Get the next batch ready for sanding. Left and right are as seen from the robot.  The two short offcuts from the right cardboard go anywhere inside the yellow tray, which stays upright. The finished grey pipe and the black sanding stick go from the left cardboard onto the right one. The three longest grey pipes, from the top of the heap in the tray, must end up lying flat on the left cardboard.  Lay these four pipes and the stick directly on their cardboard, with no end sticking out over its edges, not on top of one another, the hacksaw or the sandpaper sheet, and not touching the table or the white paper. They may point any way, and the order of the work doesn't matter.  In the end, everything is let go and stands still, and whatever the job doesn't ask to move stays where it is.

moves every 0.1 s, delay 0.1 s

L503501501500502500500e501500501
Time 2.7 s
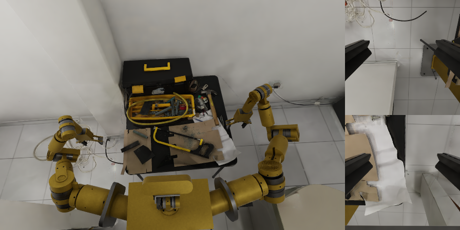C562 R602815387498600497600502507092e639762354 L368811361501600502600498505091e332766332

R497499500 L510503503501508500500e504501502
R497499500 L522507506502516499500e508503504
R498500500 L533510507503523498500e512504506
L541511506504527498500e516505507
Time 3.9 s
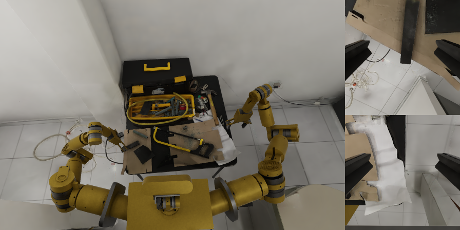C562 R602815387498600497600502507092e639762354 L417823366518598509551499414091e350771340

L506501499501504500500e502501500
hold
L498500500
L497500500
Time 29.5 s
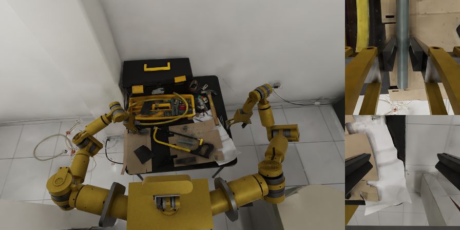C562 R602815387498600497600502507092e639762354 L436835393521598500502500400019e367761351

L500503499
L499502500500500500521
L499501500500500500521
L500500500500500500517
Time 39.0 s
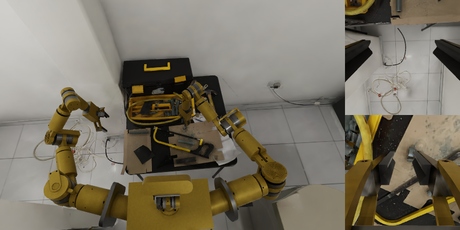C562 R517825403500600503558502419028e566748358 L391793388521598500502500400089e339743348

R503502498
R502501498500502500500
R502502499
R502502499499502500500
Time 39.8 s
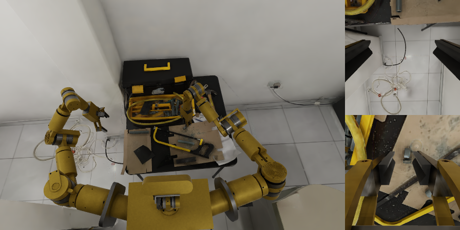C562 R519826402500600501554501416029e568750359 L391793388521598500502500400089e339743348

R502502499
R502501498500502500500
R502501499
R502502499499501500500
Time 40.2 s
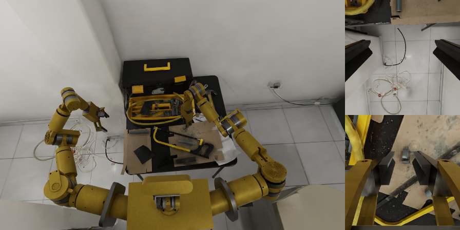C562 R519827401500600501552501415029e568750359 L391793388521598500502500400089e339743348

R502501499
hold
hold
hold
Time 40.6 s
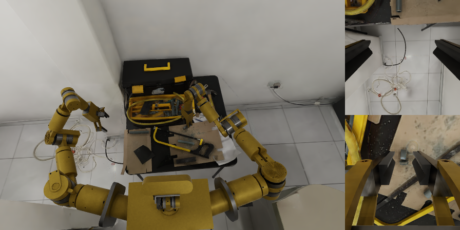C562 R520827401501600500552499414029e568751359 L391793388521598500502500400089e339743348

hold
R500501500
R500502500500501500500
R500503500
R500503500
R499503500
R500503500
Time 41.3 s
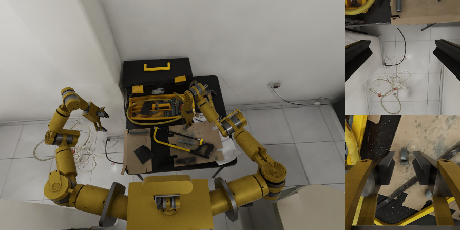C562 R520828401500600500551500414029e568751358 L391793388521598500502500400089e339743348

R500502499
R500502500
R500503500500501500500
R499503500
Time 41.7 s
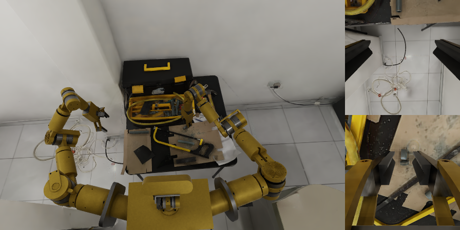C562 R520829401500600499551499414029e568751358 L391793388521598500502500400089e339743348

R500503500
R500502500
R500503499
R500503499
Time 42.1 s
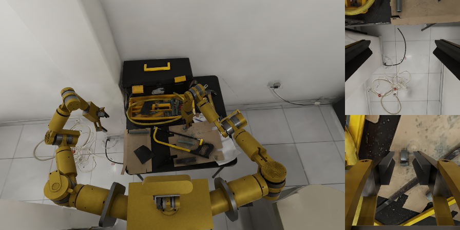C562 R520830401500600499550499414029e568752358 L391793388521598500502500400089e339743348

R500503500500501499500
R500502500
R500502500
R499503500
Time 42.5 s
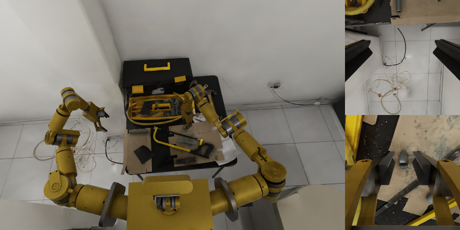C562 R521831401501600499549499413029e568752358 L391793388521598500502500400089e339743348

R499503500
R499502499
R500502500
R500503500
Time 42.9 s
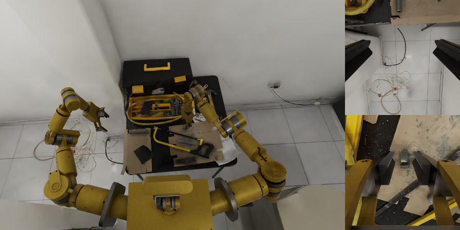C562 R520832401501600500549499413029e568752358 L391793388521598500502500400089e339743348

R500503500
R500503500
R500502500
R500502500
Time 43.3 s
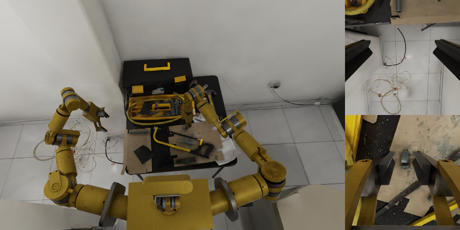C562 R520833401501600500549499413029e568753358 L391793388521598500502500400089e339743348

R500503500
R500503499
R500503499
R500503500
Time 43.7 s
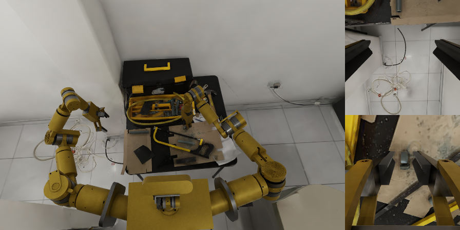C562 R520834401501600499549499413029e568753358 L391793388521598500502500400089e339743348

R500502500
R500502500
R500503500
R500503500
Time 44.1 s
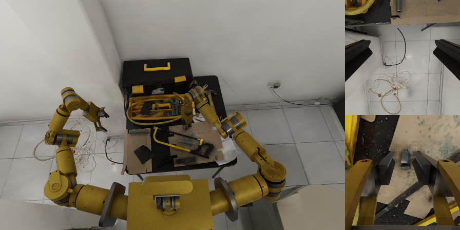C562 R520835401501600500549499413029e568754357 L391793388521598500502500400089e339743348

R500503499
R500503500
R500503500
R500502500
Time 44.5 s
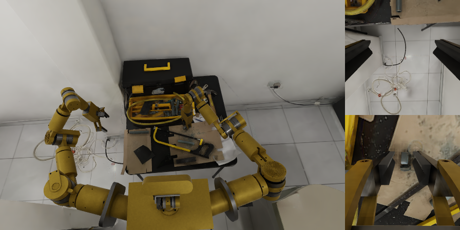C562 R520836401501600500549499413029e568754357 L391793388521598500502500400089e339743348

R500502500
R500503500
R500503499
R500502499
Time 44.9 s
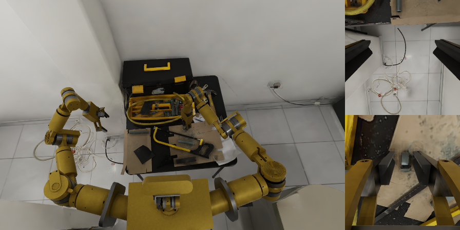C562 R520837401501600499549499413029e568754357 L391793388521598500502500400089e339743348

R500502500
R500502500
R500502500
R500503500
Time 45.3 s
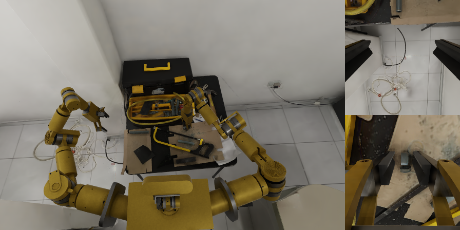C562 R520837401500600500549499413029e568755357 L391793388521598500502500400089e339743348

R500503500
R500503500
R500502500
R500500500
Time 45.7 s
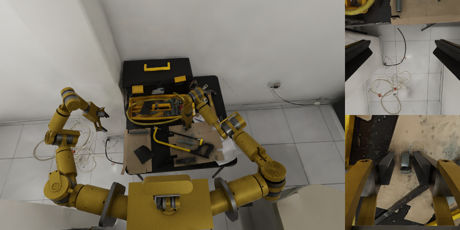C562 R520838401501600499548499413029e568755357 L391793388521598500502500400089e339743348

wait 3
R500498499
R500496498500501501500
R500498499500501501472
R501500500500500500472
R500500500500500500482
R500500500500500500492
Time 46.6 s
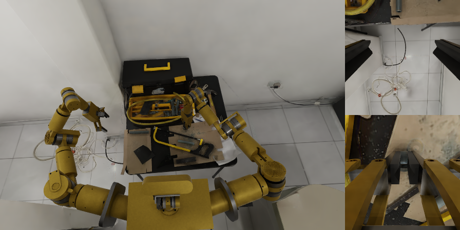C562 R520837400500600500549500413010e568755357 L391793388521598500502500400089e339743348

R500500500500500500492
R500500500500500500491
R497482502501499500491
R493464505501498500491
R481462515505493501491
R472467520508489501491
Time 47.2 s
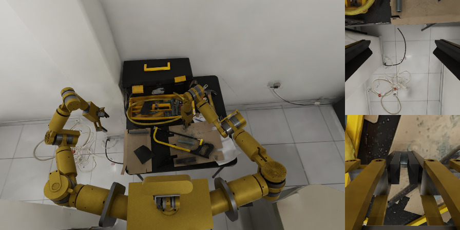C562 R517828403500600502552502415010e566749358 L391793388521598500502500400089e339743348

R468470521508487501491
R468471521507487500491
R480481512504493500491
R492491501
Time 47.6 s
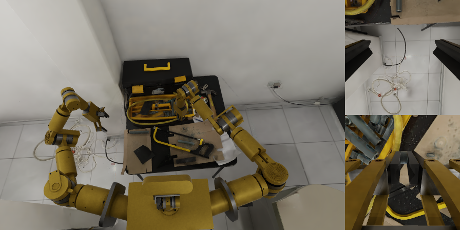C562 R505817411498599512566511425010e559737357 L391793388521598500502500400089e339743348

hold
hold
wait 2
R497501505502497500491e502504500
R488502517507489501491e504508500
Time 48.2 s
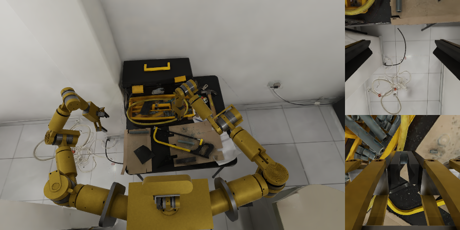C562 R505817411497599513567511426010e558737356 L391793388521598500502500400089e339743348

R477504529513480502491e507514501
R468504536518473502491e510519501
R461503534520468501491e511520501
R457502525520467500492e511520500
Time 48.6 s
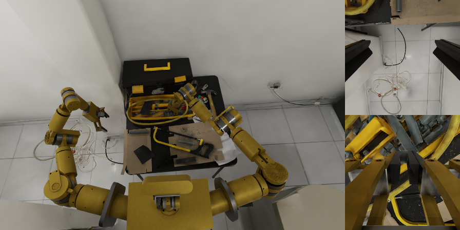C562 R490817425484593533588529462010e560742356 L391793388521598500502500400089e339743348

R458501514518470499491e510518500
R467502505514476499491e508514500
R479502500509485499491e506509500
R494502500503495499491e502504500
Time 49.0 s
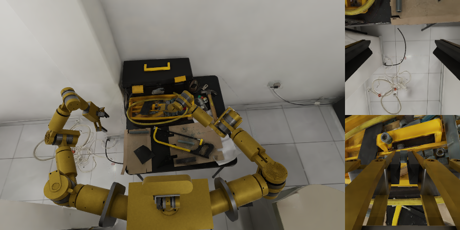C562 R475817428470585544595532502010e563747357 L391793388521598500502500400089e339743348

hold
hold
hold
hold
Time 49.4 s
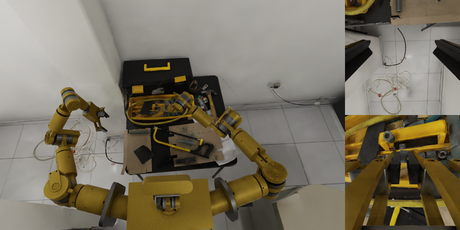C562 R475818428470585544595532503010e564748356 L391793388521598500502500400089e339743348

R499505501
R498511502
R498514502
R498513502
R498513502
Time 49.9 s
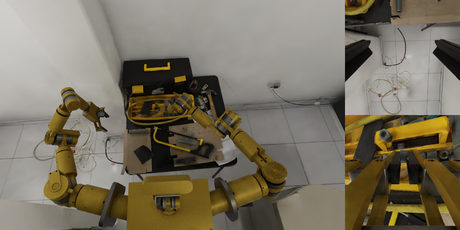C562 R475822430470585544595532503010e563749356 L391793388521598500502500400089e339743348

R497513502
R497513502
R498512502
R498512502
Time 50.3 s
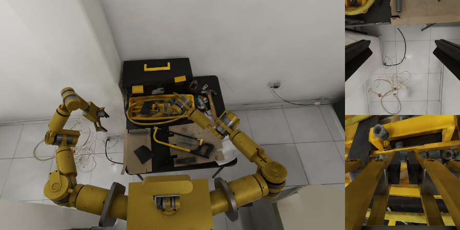C562 R474828431470585544595532503010e561749354 L391793388521598500502500400089e339743348

R498512502
R497513501
R497513501
R498508500500500500515
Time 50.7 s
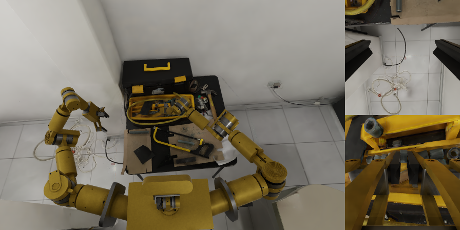C562 R473833432470585544595532503010e559749353 L391793388521598500502500400089e339743348

R499502499500500500515
R500500500500500500512
hold
hold
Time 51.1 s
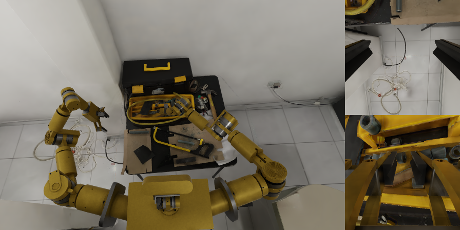C562 R473833432470585544595532503022e558749353 L391793388521598500502500400089e339743348

hold
hold
R504479495
R507459490
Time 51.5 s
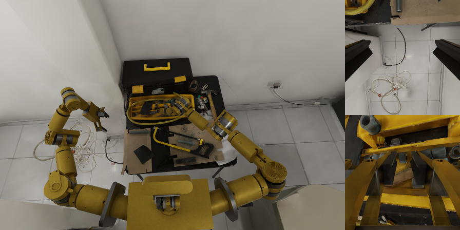C562 R473831429470585543595531503022e559748353 L391793388521598500502500400089e339743348

R517452495501499494508
R524454498500498489508
R512470501501499493506
R500489502
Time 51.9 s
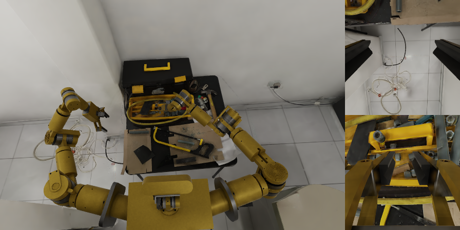C562 R480813429478587544597523504028e561743356 L391793388521598500502500400089e339743348

hold
hold
hold
R518501499500499493500e500494501
R551500497499498481500e499484502
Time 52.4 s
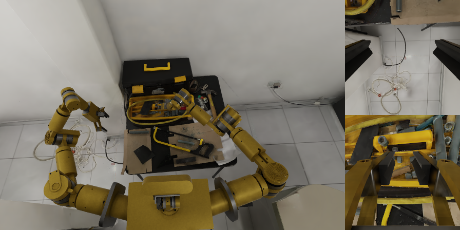C562 R483815428482588543598518504028e560740356 L391793388521598500502500400089e339743348

R557495499499498479500e499482502
R528494501500500490500e499490501
R505497501
hold
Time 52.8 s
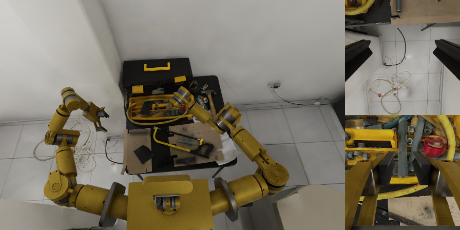C562 R498813429498590543600500506028e560736357 L391793388521598500502500400089e339743348

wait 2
R499505500
R499510500
R500513499
R500513500
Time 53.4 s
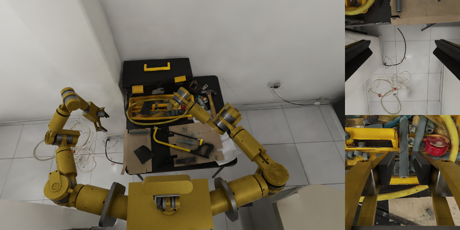C562 R497816429497590543600500507028e560737357 L391793388521598500502500400089e339743348

R500513500
R500512500
R500513500
R500512501
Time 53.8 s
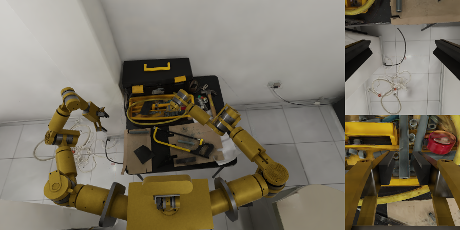C562 R497821429497590543600500506028e559739356 L391793388521598500502500400089e339743348

R500513501
R500513501
R500510500
R500506499
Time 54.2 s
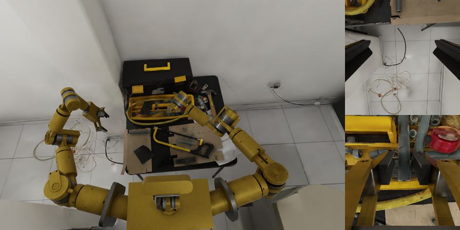C562 R497826430497590543600500506028e559741355 L391793388521598500502500400089e339743348

R500503500500499500481
R500501500500500500481
R500500500500500500487
R499500500500500500491
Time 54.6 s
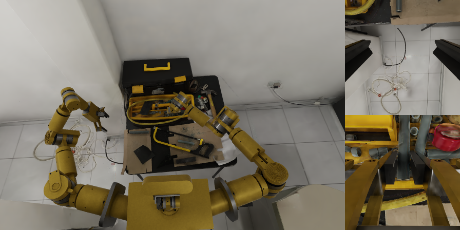C562 R497827429497590543600500506019e559742355 L391793388521598500502500400089e339743348

R501500501500500500491
R500500500500500500491
R500477499
R499454496
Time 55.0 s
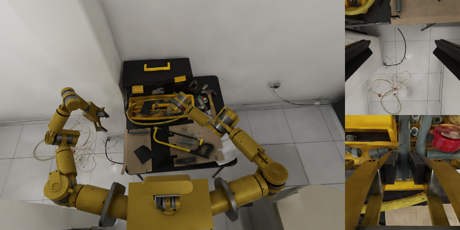C562 R498825428499591542600499506019e559740356 L391793388521598500502500400089e339743348

R489446493502493501490
R481449488503486502490
R478453485503484502490
R478454484502483502490
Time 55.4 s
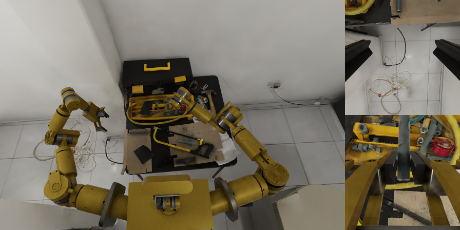C562 R490804422489590543597502523019e562735358 L391793388521598500502500400089e339743348

R476454483502483502490
R477453483503484502490
R486471491502491502490
R496491499
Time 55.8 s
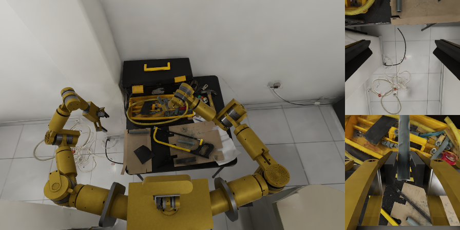C562 R481786415477588542590504543019e564730360 L391793388521598500502500400089e339743348

hold
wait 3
R499501500500499500490e499500500
R495505497499496499490e499502499
R491512493499492499490e498506499
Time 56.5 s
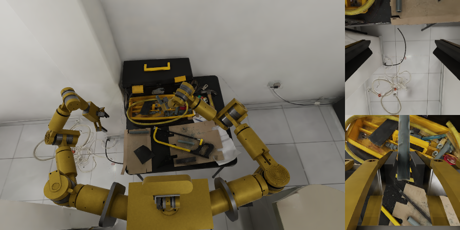C562 R482788416477588541589503545019e564730360 L391793388521598500502500400089e339743348

R485517489498488499490e499510499
R482523486497485499490e498512498
R478526482497483500490e498515497
R476528480498480500490e498518497
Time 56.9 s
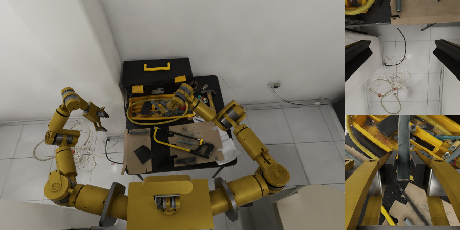C562 R474796410470589533577503564019e563734359 L391793388521598500502500400089e339743348

R475530478498479500490e498519496
R473531476498478502490e497520495
R472531474499478503490e498521495
R473530474500478503490e498521494
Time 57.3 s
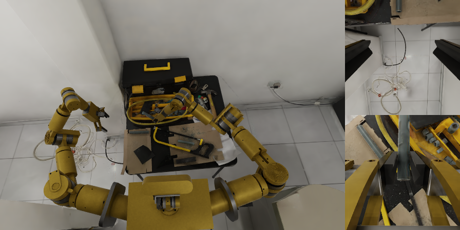C562 R463808400459589520552505586019e563742357 L391793388521598500502500400089e339743348

R474528474501479504490e497521493
R476527475501481505490e499521493
R477525476501481505490e498520492
R479523478502483505490e498518492
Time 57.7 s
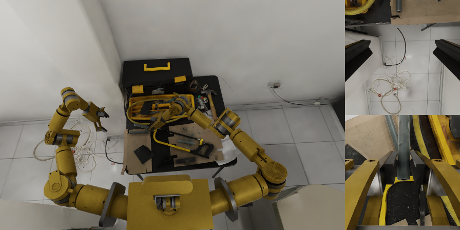C562 R453819390449586507522505598019e562750355 L391793388521598500502500400089e339743348

R480519480502486506490e499517493
R484517484502488505490e500516493
R487515487502490505490e499513494
R489511488502492504490e501511495
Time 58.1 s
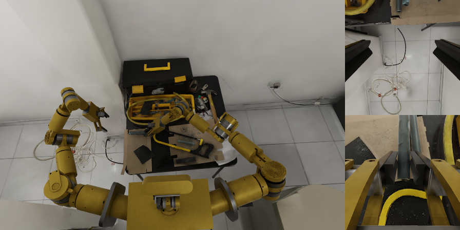C562 R445825383441581500502502600019e561756352 L391793388521598500502500400089e339743348

R494510492502495502490e500508496
R495505496501497502490e500505498
R498502498e500502499
hold
